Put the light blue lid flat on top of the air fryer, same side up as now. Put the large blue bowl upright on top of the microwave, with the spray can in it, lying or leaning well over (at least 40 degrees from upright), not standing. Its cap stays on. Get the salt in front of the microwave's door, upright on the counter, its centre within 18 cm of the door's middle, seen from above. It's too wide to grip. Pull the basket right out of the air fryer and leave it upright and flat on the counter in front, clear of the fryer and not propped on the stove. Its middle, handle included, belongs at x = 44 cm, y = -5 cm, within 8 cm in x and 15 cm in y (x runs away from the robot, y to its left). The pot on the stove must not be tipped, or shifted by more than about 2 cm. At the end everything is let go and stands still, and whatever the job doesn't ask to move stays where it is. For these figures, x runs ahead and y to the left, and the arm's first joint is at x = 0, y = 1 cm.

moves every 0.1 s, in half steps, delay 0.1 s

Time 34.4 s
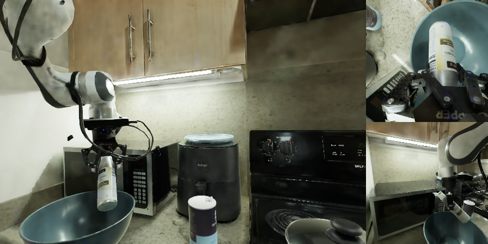C500 R438549388512598482408504461053e437440289

R443552488465494488490
R447554487467494487490
R454568492472494489490
R463580496474496490490
R467588496476496492490
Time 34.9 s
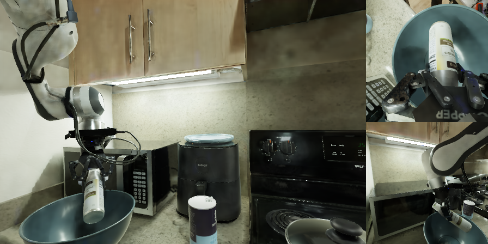C500 R430557386519592466410503456053e436444301

R475568496481498493490
R477568498484498493490
R479562498487498494490
R479558498489498494490
R479552496489498496490
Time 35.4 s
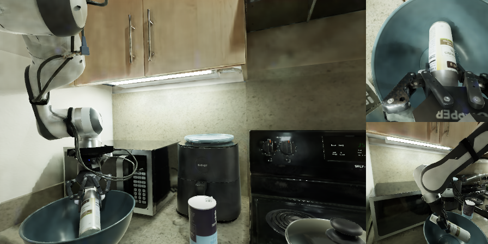C500 R427573385523587456411500454053e435452315

R481542497491498495490
R483534497495500497490
R486528498
R487522498
R488520500
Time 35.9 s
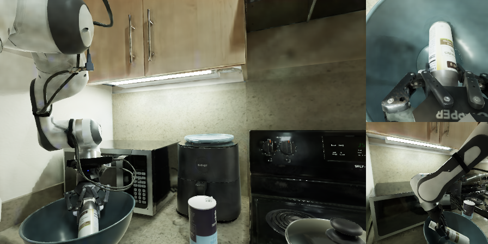C500 R426581384525584452412499453053e435456321

R488520500500500498490
R486522500
R486524500
R486520502
R486514502
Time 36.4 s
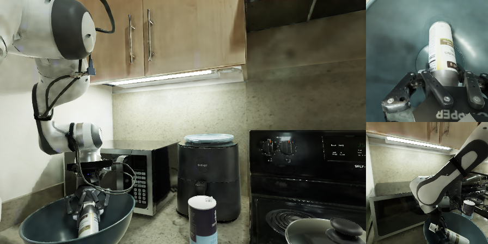C500 R426584384525583450412499453053e435458323

R487510504
R486506502
R486506502
R486506502
R488506500
